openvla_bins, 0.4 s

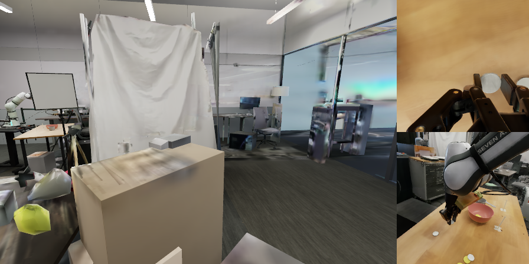R -2473 -166 3484, 1 99 17, -10 -17 98, 27. Camera 615, 0 -98 -20

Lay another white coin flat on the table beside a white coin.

130 146 132 128 129 128 1
